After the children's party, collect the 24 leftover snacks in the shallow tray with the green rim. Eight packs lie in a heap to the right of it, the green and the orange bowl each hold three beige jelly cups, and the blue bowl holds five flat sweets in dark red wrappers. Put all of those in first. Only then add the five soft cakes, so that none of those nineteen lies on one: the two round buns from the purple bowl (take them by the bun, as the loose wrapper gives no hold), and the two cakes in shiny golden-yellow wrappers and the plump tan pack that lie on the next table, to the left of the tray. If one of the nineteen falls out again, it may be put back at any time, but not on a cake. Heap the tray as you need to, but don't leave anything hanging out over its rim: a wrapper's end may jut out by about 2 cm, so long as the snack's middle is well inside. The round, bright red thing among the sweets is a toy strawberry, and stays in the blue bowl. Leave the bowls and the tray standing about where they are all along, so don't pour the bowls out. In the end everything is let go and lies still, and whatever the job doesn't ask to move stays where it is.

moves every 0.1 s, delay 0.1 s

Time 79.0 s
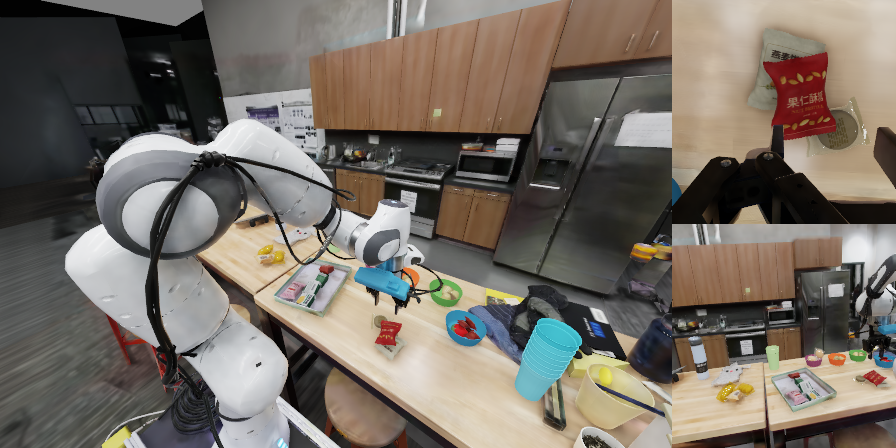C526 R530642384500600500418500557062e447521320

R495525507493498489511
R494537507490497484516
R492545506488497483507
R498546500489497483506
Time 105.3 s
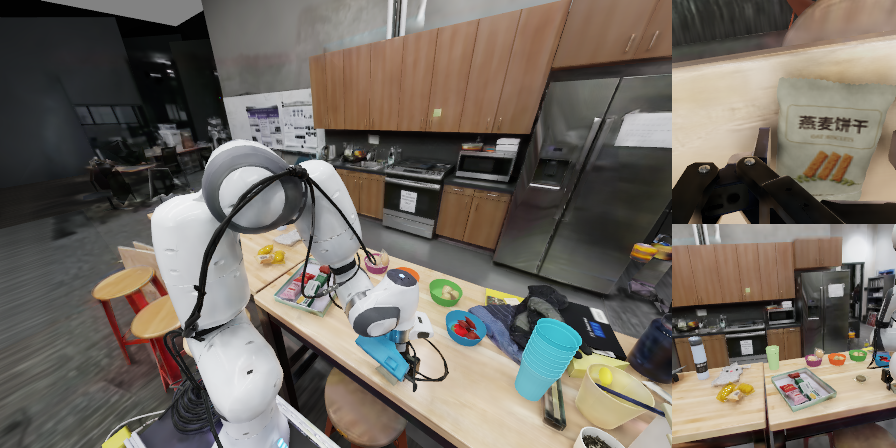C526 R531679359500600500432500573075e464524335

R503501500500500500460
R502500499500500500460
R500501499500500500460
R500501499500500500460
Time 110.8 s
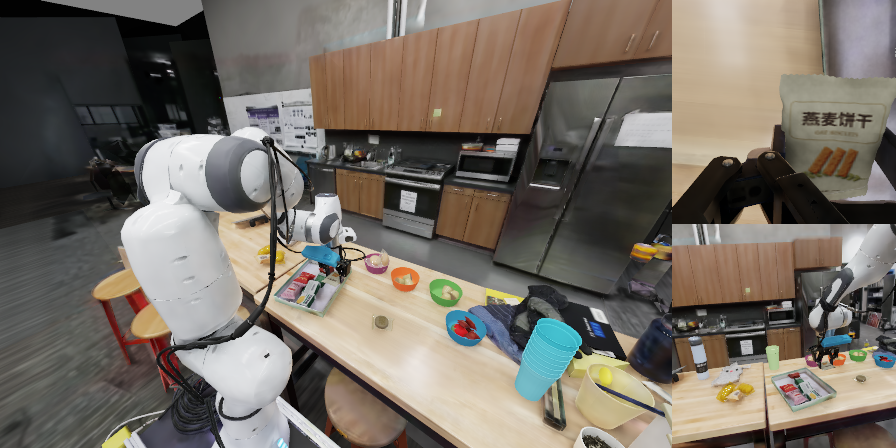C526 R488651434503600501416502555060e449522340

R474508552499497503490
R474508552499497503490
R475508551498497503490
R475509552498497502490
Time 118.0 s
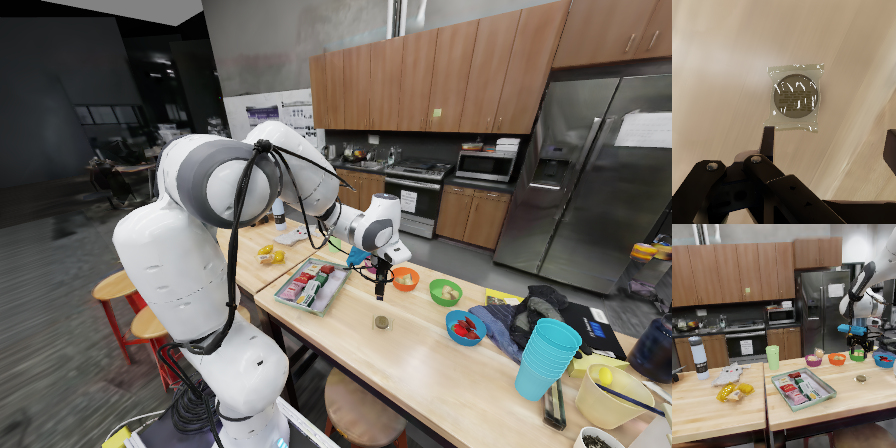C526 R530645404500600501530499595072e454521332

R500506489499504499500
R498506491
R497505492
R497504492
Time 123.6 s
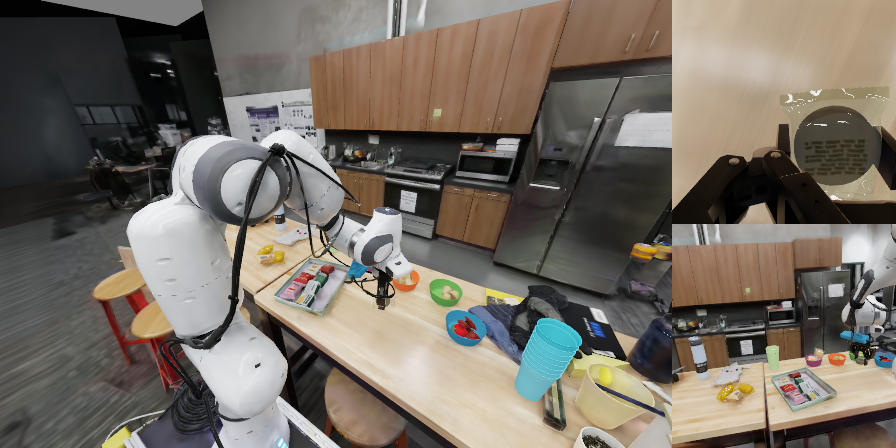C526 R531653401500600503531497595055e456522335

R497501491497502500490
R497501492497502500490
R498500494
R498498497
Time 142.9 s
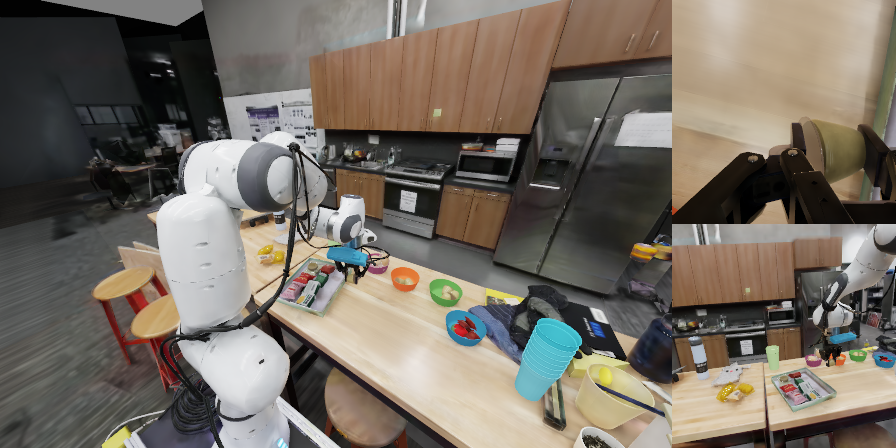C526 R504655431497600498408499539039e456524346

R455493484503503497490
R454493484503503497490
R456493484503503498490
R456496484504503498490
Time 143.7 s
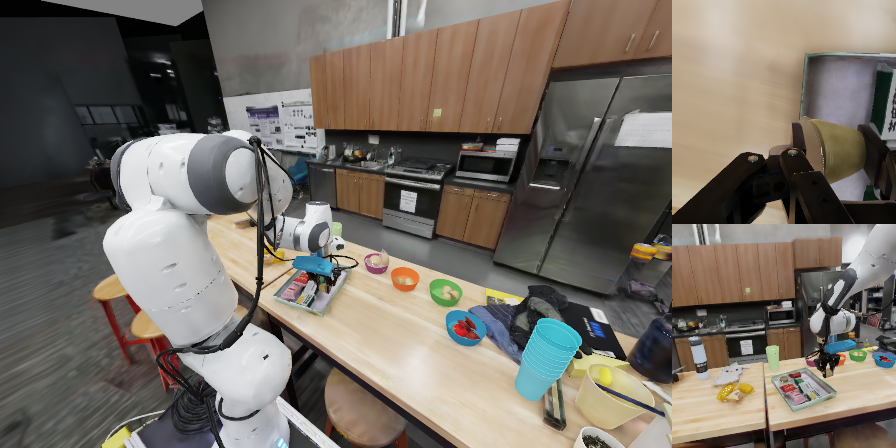C526 R476656420499600497408500540039e445521334

R476528493504503499490
R484530497503503499490
R491530502503503500490
R496528506503503500490
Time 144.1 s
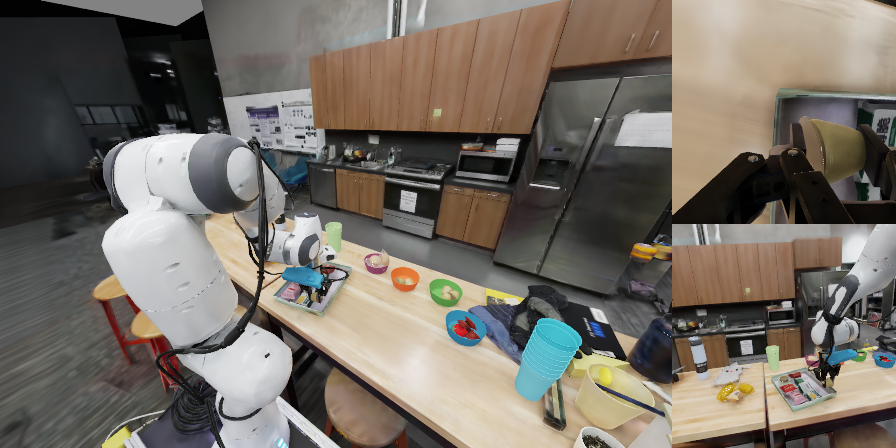C526 R470665417500600498408500540039e444521336

R499526508502503500490
R500522508502503499490
R501519508502502499490
R502512508502502499514
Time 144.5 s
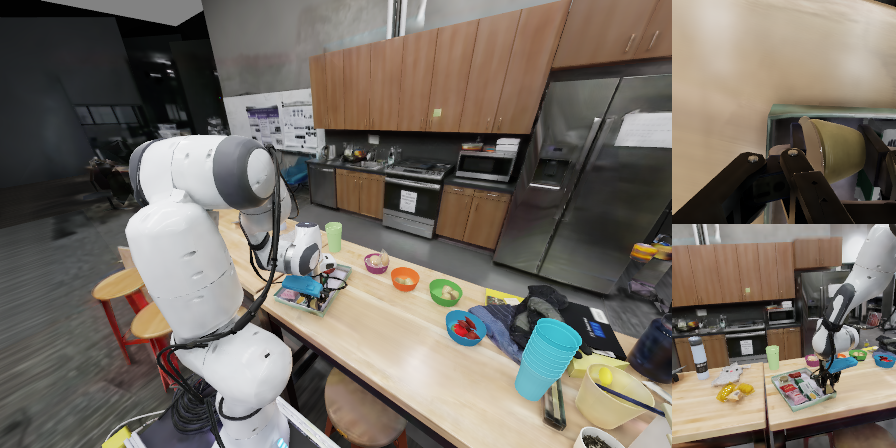C526 R469672417499600498409500541039e447522341

R502506508502502499510
R502503507502502499510
R503501508502502498505
R503500508502502498500
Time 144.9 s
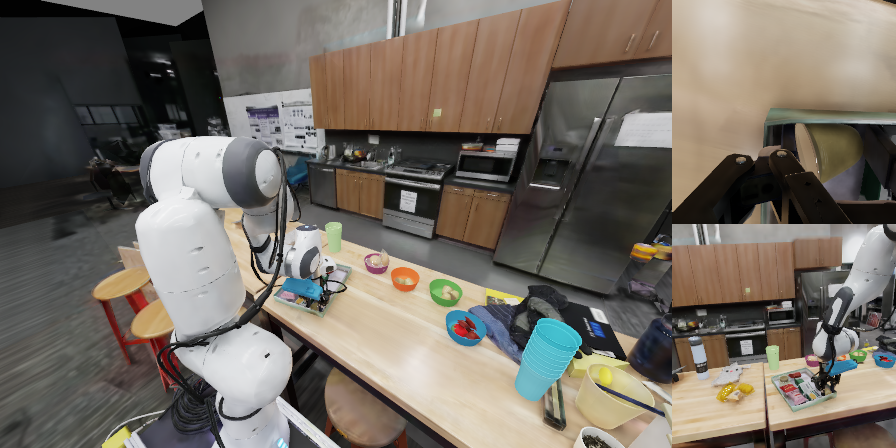C526 R469674417499600498409499541049e448523343

R503500508
R502500507
R502500505
R501500504
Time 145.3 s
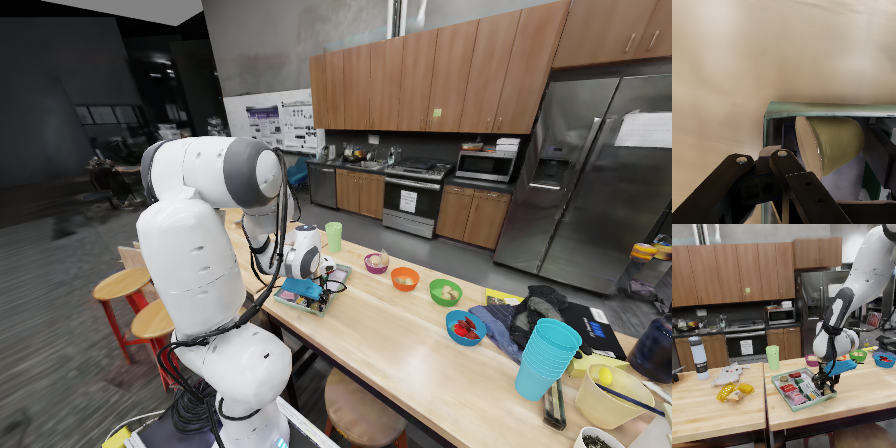C526 R470673418500600500409500542049e449523344

R501500502
hold
R500478500
R500456500
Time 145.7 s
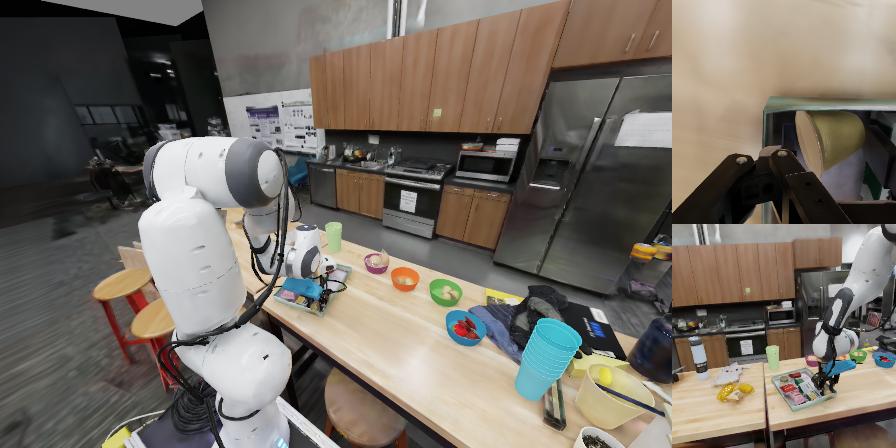C526 R470673419500600500410500543049e448523343

R508439502500494501500
R515427502500489501500
R525438504500485501500
R533453505500484502500
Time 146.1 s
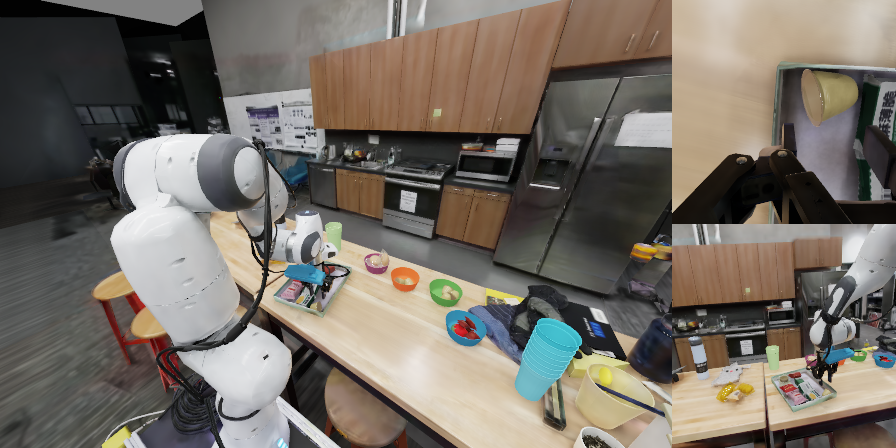C526 R474660422502600500408502538049e445521336

R535469506499485503500
R538481508498485503500
R539488510498484503500
R540492512498484503500
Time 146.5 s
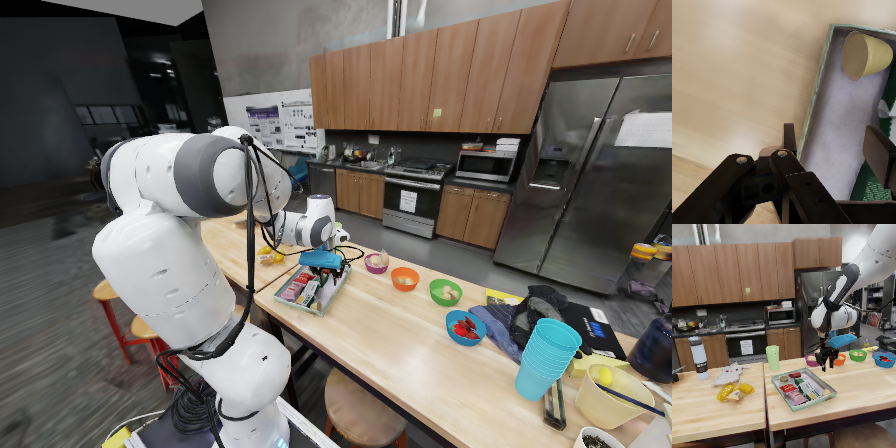C526 R487649425502600502403502524049e445521333

R541494514497483502500
R543494515497483502500
R542494516497483502500
R543493516497483503500
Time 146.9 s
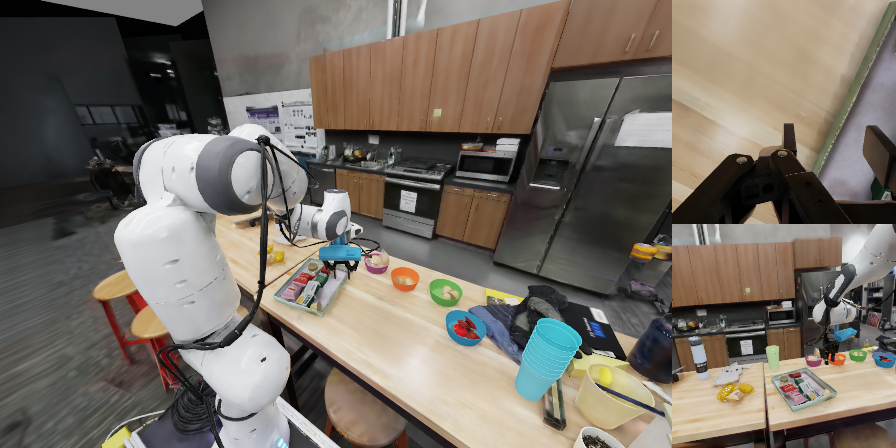C526 R499647429502600502401502512049e449522337

R543493516497483503500
R542493516498483502500
R543493517498483502500
R542493517498483502500
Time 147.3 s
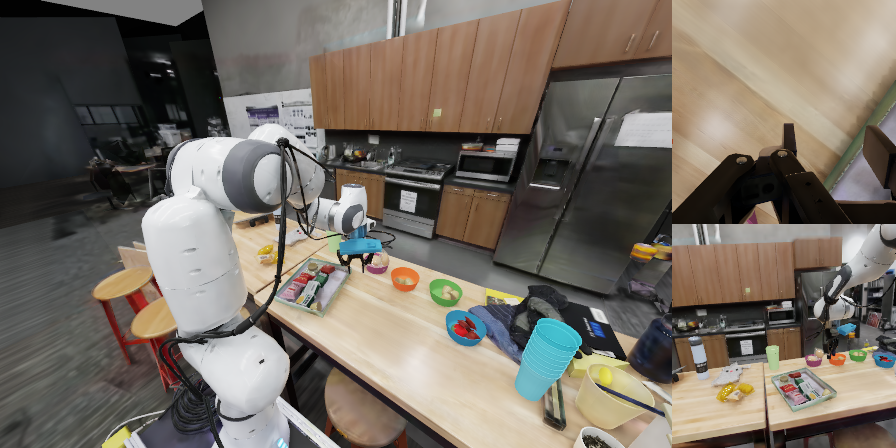C526 R514645434502600502400502496049e456524345

R542492517498483502500
R543492517498483502500
R543492518498483502500
R542492518498483503500
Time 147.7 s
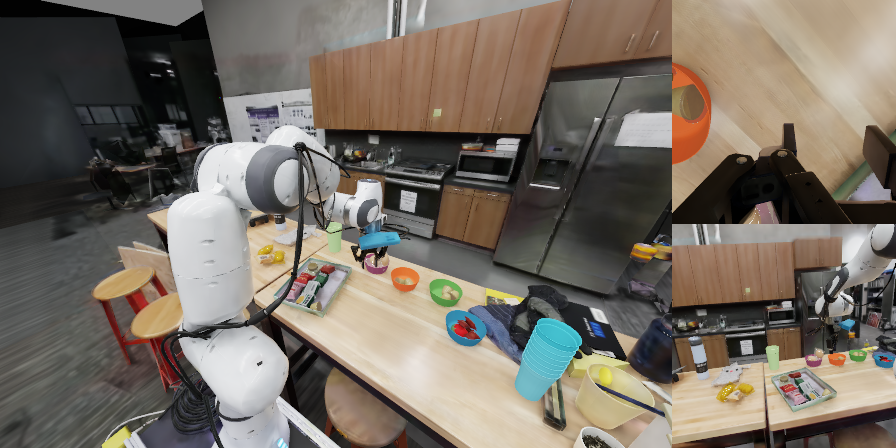C526 R526643438502600502401503483049e461527350

R542493519498483503500
R542492519498483503500
R541492520498483503500
R541493521498483503500
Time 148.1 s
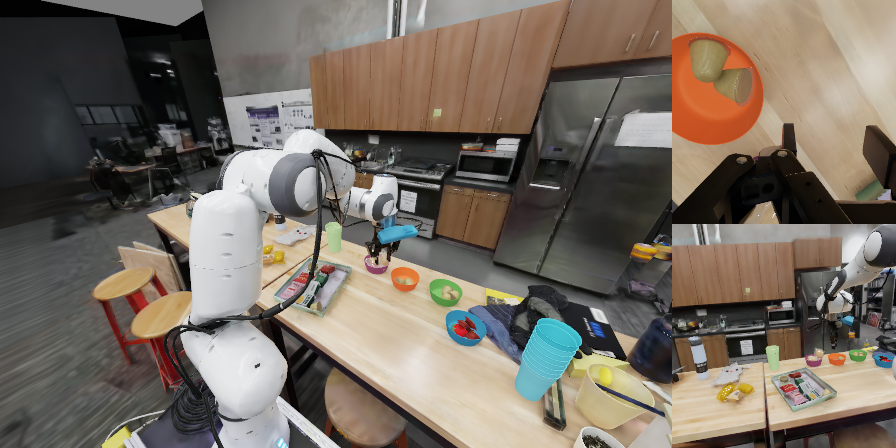C526 R539641443502600501405502469049e468531356

R541494521499483503500
R538495520499484502500
R528496517499487503500
R521501515499489503500
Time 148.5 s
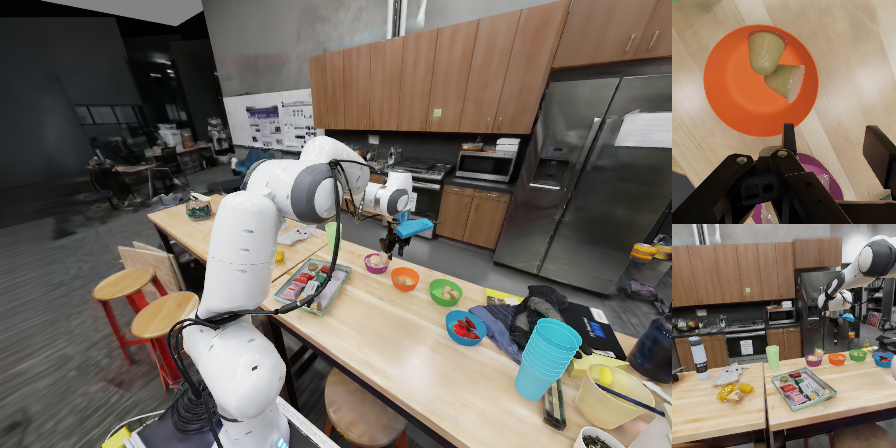C526 R552639447502600501410502457049e475537361

R516504513499490503500
R513505512499491503500
R510505510499492503500
R507503509500492502500
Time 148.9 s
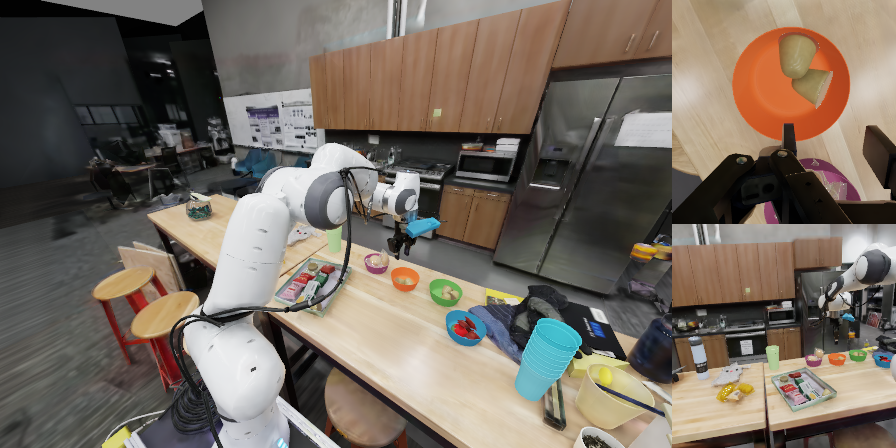C526 R559641449502600500413502452049e480541365

R505502508500493502500
R503501508500493502500
R503500507500493502500
R503500507500493503500
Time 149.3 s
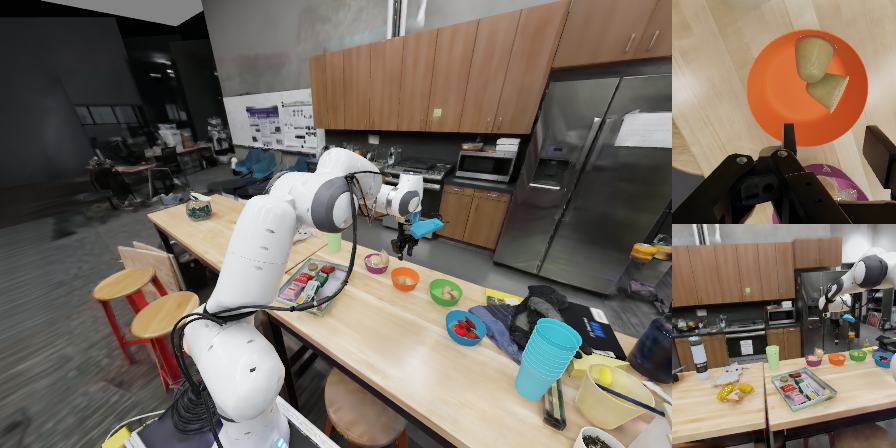C526 R562643451502600500414502449049e482544367

R501500506499494503500
R498498505499495503500
R495497505500496503500
R494496505500496502500
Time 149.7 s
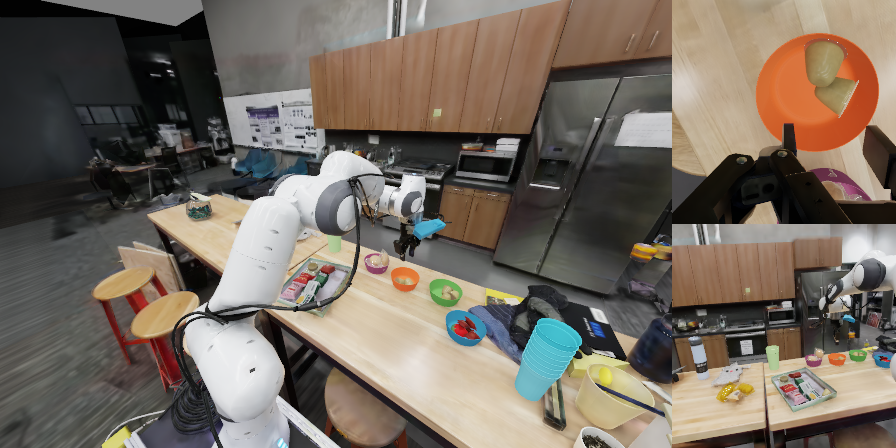C526 R565644451502600500415502447049e484546368

R493496504500496502500
R493496503500496502500
R493497503500496502500
R494498503500498502500
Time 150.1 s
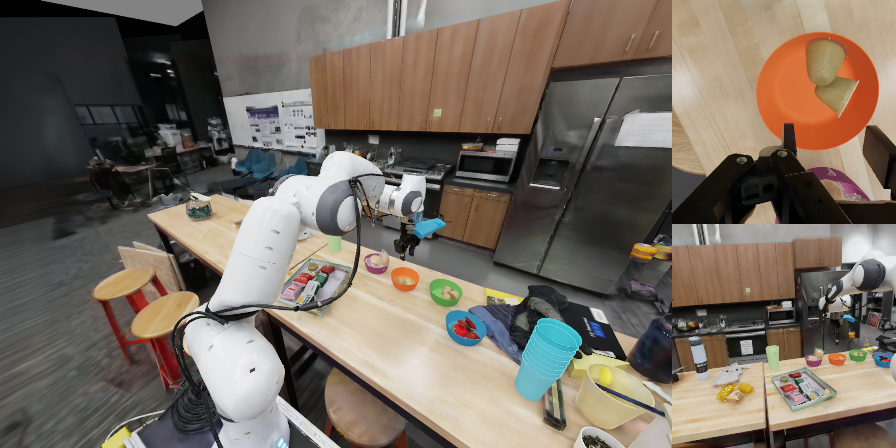C526 R564644452501600500417501445049e484546368

R495499503
R497499502
hold
hold
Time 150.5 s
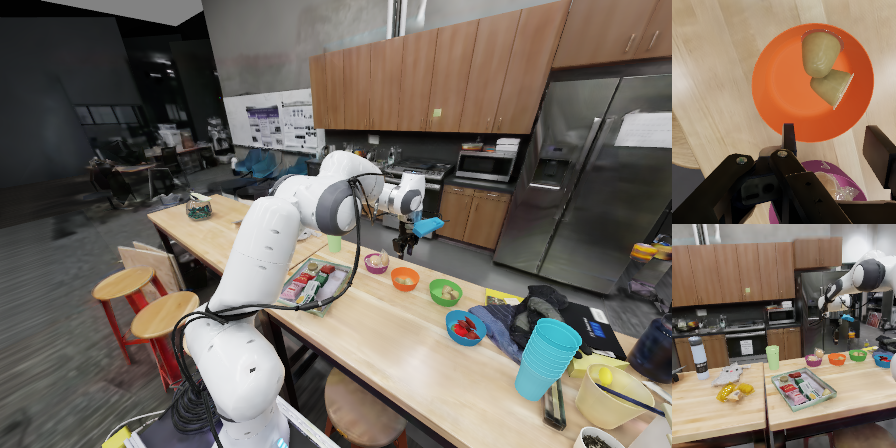C526 R563643453500600500417500444049e484546368

hold
hold
R505511491500502500500
R509521484500504500500
R511531479500506500500
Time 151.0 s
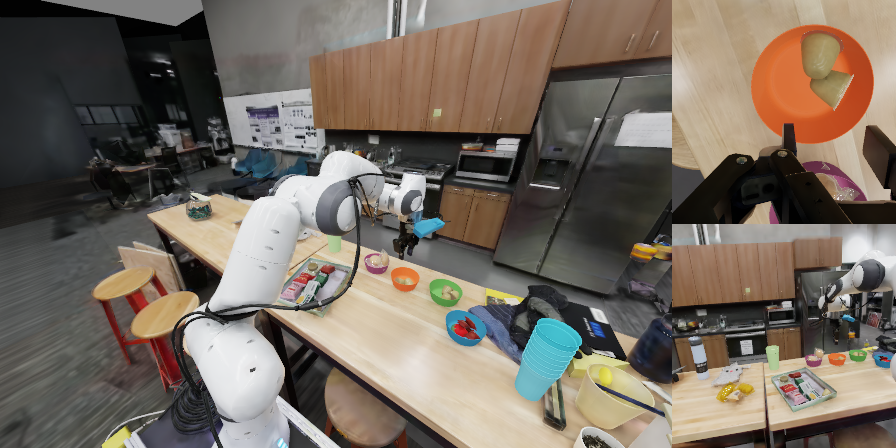C526 R563644452499600500417499445049e484547368

R511538478501507499500
R508542484501507499500
R504544490502507498500
R501545496502506498500
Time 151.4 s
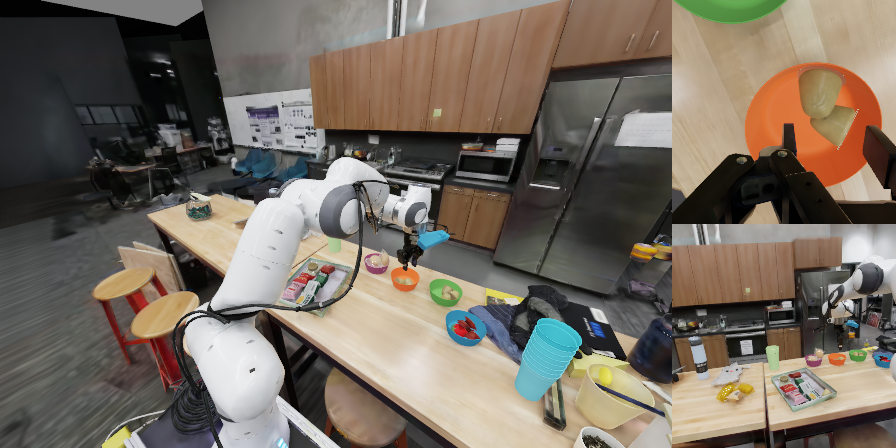C526 R567655446498600498414498449049e486549369

R499545498502505498500
R499540499502504499500
R499535500502503499500
R499527500502503499500
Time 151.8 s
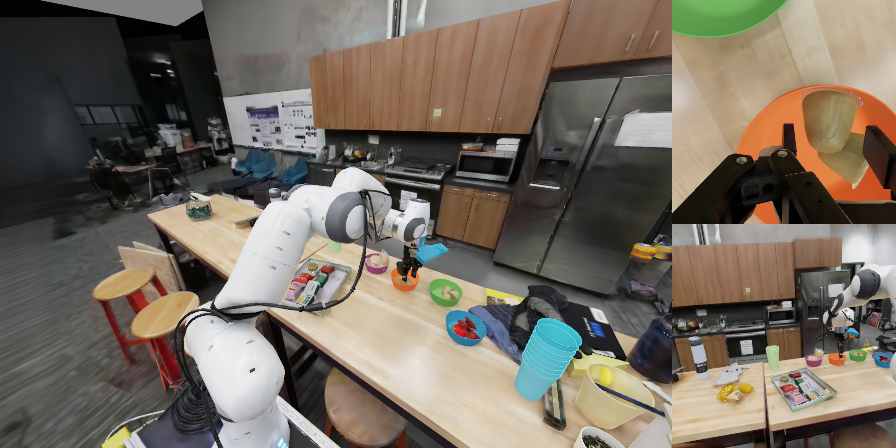C526 R567669445498600498413498451049e489554371

R499520500502503498500
R499512501502503498500
R499505501502503498500
R499501501502503499500
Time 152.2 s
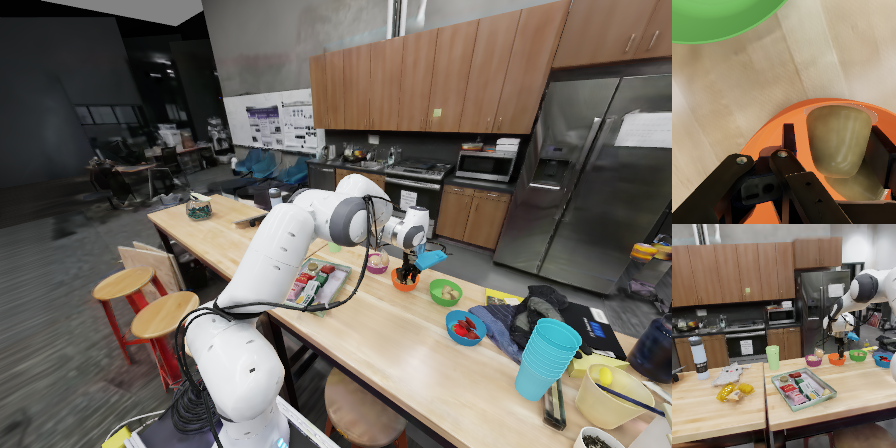C526 R567674445498600498413498451049e490556373

R499500501502503499500
R499500501502503499500
hold
R497500499501501499460
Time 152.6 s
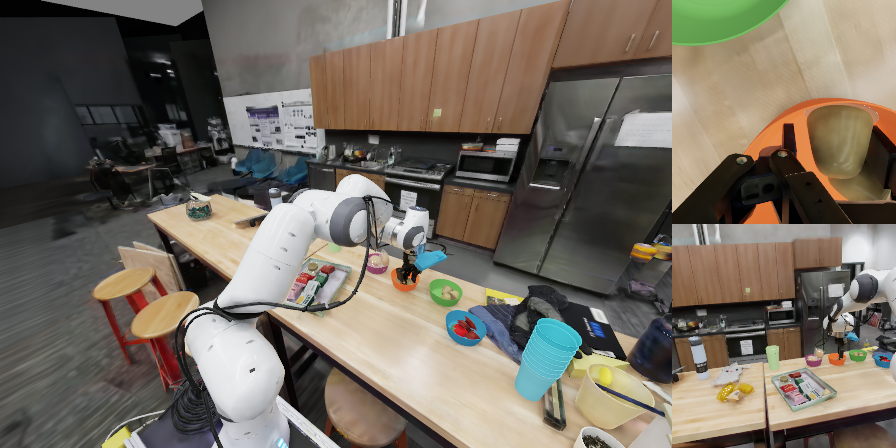C526 R567674446499600499412499453049e490556373

R497499498501500500460
R497498497500500500460
R498497497500500500463
R499497497500500500465
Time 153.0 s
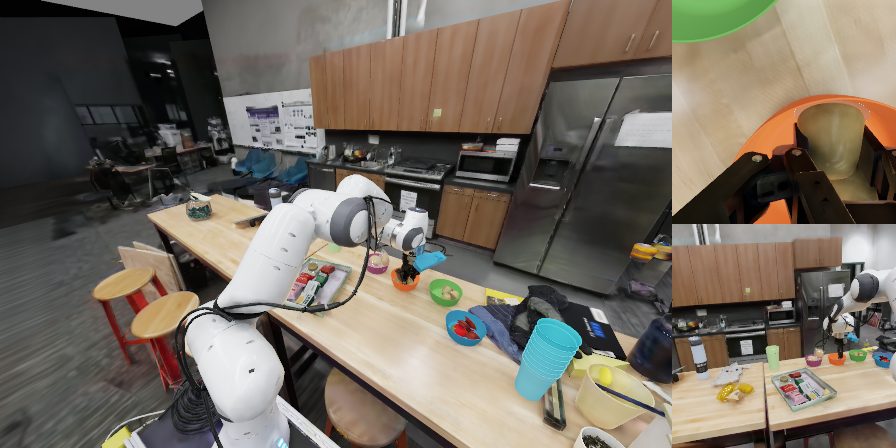C526 R567675446499600500412500453035e490556372

R500497498500499499465
R500498499499499499465
hold
hold
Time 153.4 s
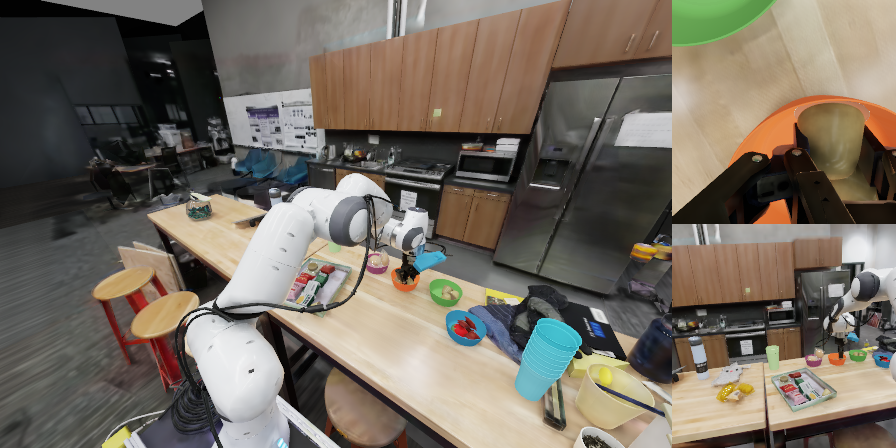C526 R566674445500600500412500453035e490555372

hold
hold
R499494501
R498487502
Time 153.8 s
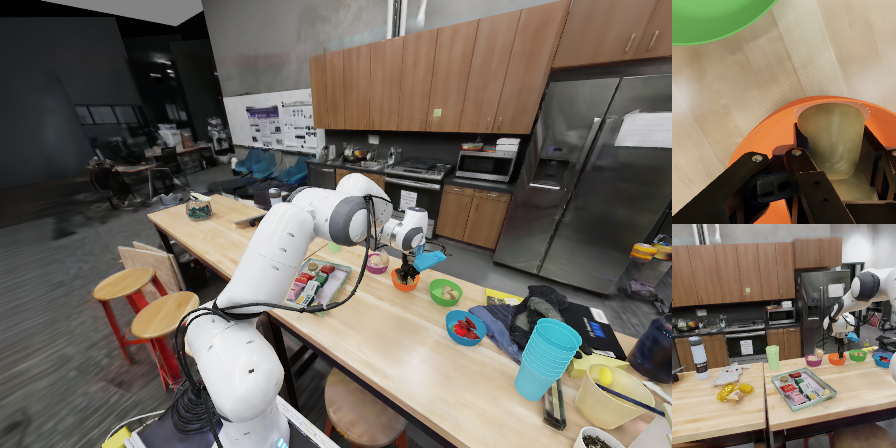C526 R567674445500600500412500453035e490554371

R496470503
R494455504
R493443502
R494438501
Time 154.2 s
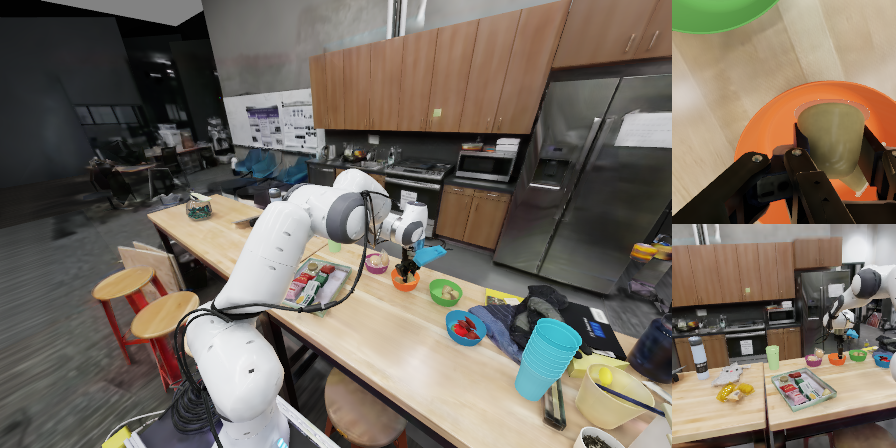C526 R566664446501600501412501453035e488551370

R496455499
R497475499
R498492500
R499502500
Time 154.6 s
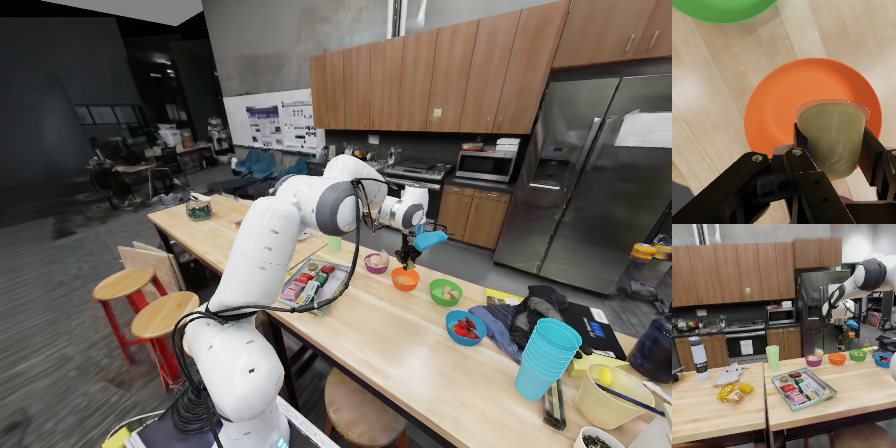C526 R565652446501600501412502453035e484546367

R499504500
R499504501
R500503502
R502502503
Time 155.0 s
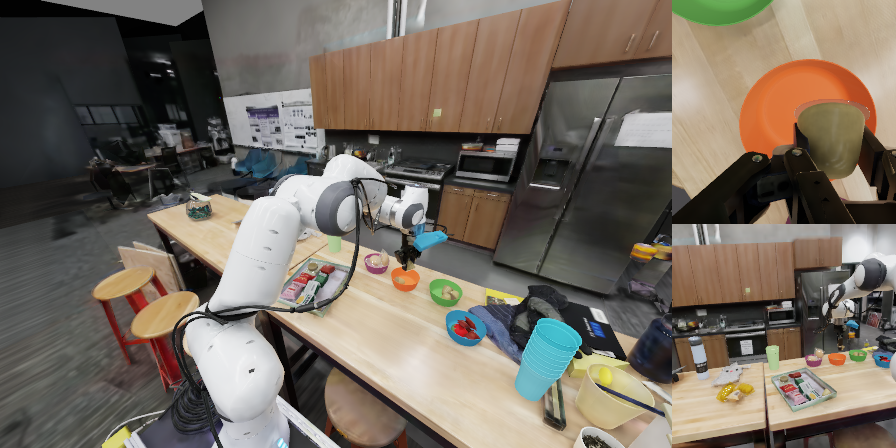C526 R565653446500600500412500453035e484546367

R503501503
R504500503
R503499502
R503499501
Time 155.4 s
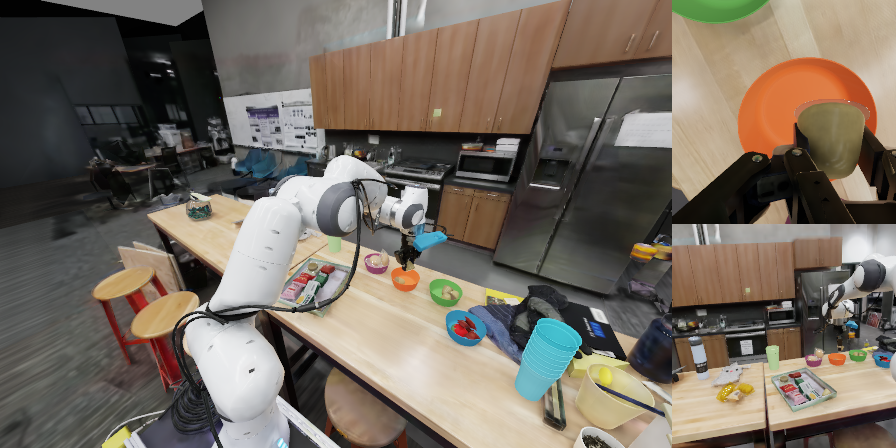C526 R565653446500600500412500453035e485547367

hold
hold
hold
hold
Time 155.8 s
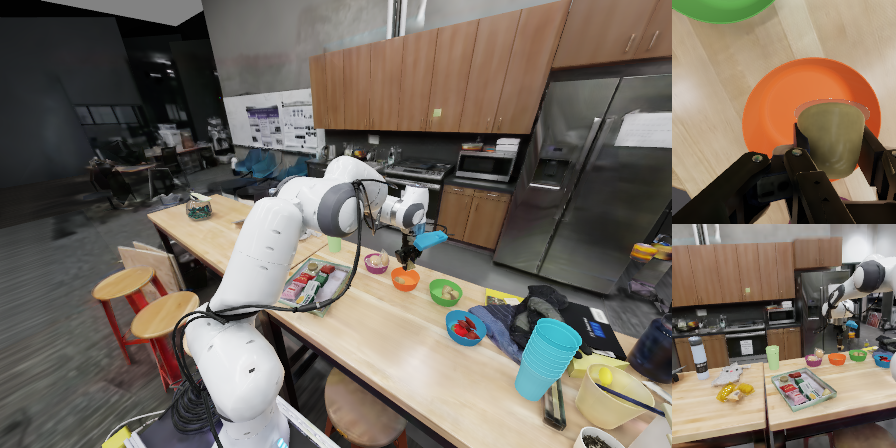C526 R565653447500600500412500453035e485547368

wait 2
R484500497501504500490
R470500494501509500490
R458500491501511500490
R449497488501513500490
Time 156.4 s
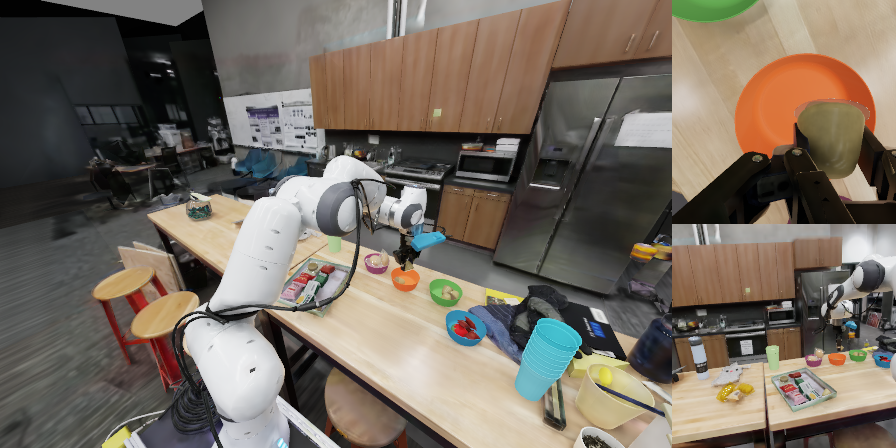C526 R561654447499600498409499458035e483545367

R445494484502514499490
R446493482502514499490
R445493480502514499490
R445494479503514499490
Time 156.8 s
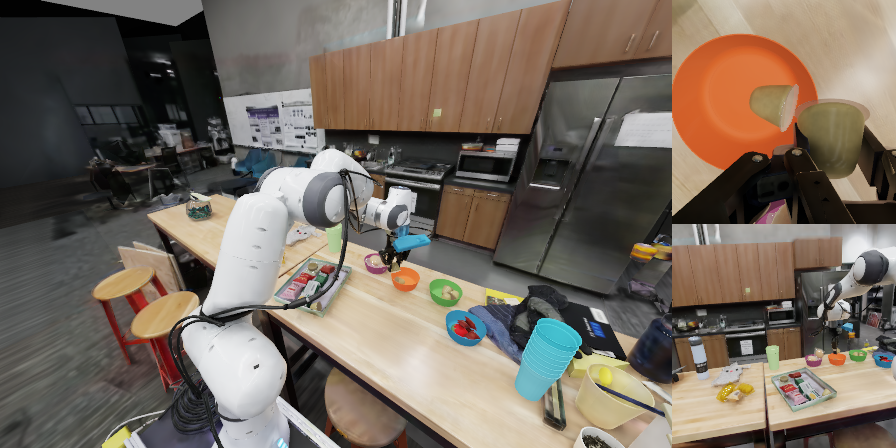C526 R548654446499600498405498469035e477540365

R447495480503514498490
R446495480503514498490
R446495480503514498490
R447495480503514498490
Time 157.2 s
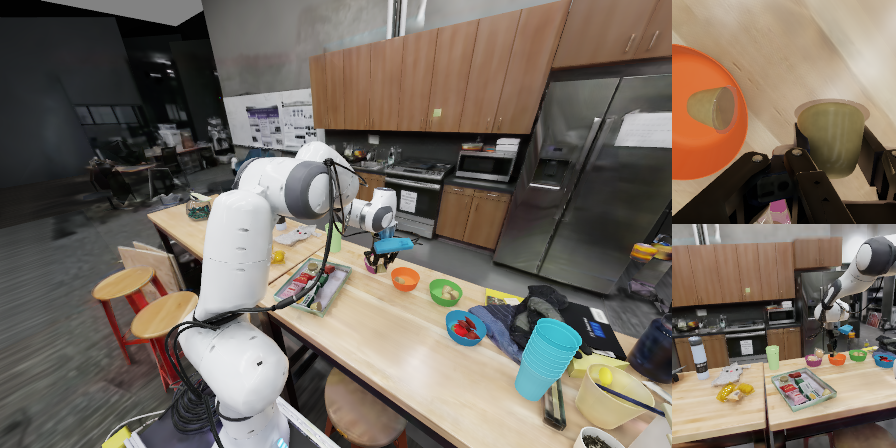C526 R532654443498600498401498485035e469534360

R447494479503514498490
R447494479502514498490
R449494480502514498490
R448495481503513498490
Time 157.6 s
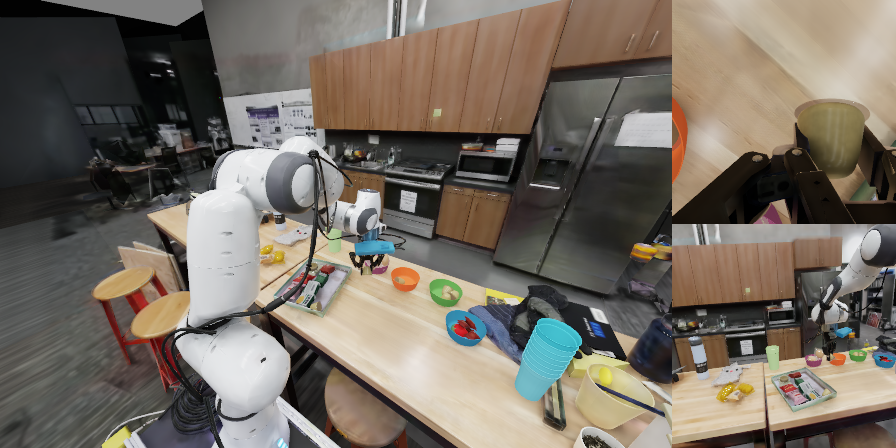C526 R518653440498600497400498499035e462529355

R448495481503513498490
R449496481503513498490
R448495481503514498490
R448495481503514498490
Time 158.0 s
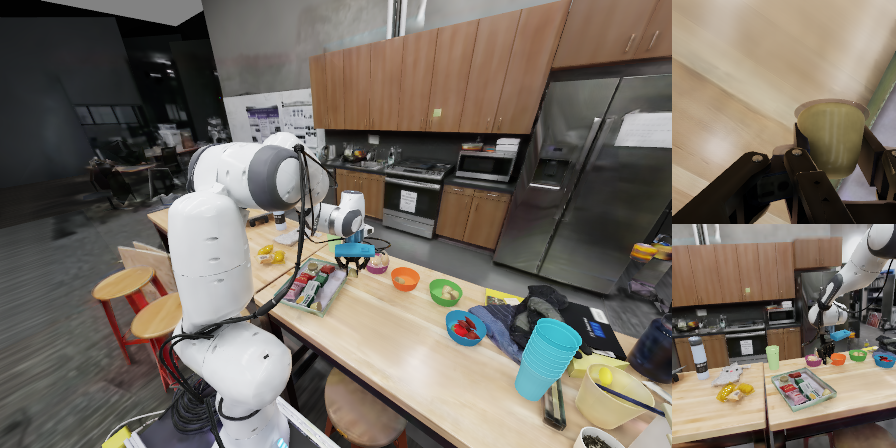C526 R503653438498600498401498513035e457526350

R450495481503513498490
R450498481503513497490
R451502481503514497490
R452504482502514498490
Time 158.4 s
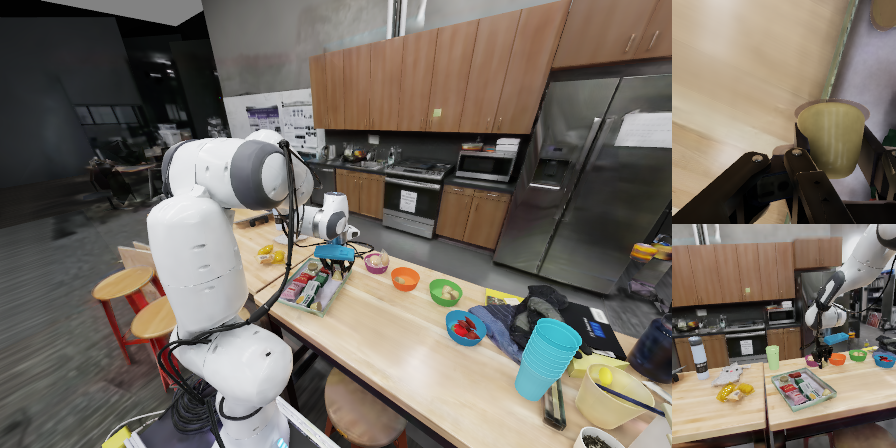C526 R489653435498600498404499527035e452524345

R460516483502513498490
R468527485503512498490
R475533487503511498490
R484535489502507498490
